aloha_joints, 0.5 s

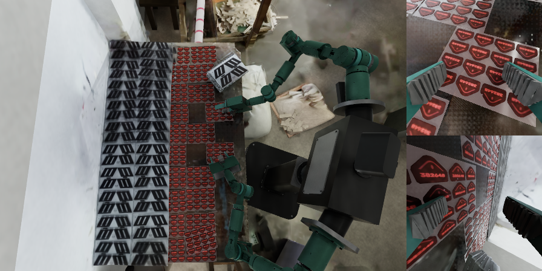R joints -70 54 24 -101 -26 50 -9, 476 -225 51, 79 34 -51, 47 19 86, 80. L joints 54 81 -15 -82 -12 53 -43, 398 39 23, 41 -48 -78, -76 -65 -1, 80. Camera 408 244 1471, 8 -20 -98, -94 -34 0
[0.935, 1.413, -0.263, -1.423, -0.209, 0.928, -0.743, 1.00, -1.218, 0.946, 0.427, -1.767, -0.458, 0.879, -0.156, 1.00]

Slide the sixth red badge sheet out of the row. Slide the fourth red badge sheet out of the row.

[0.968, 1.446, -0.248, -1.456, -0.162, 0.986, -0.772, 1.00, -1.270, 0.914, 0.408, -1.849, -0.494, 0.936, -0.149, 1.00]
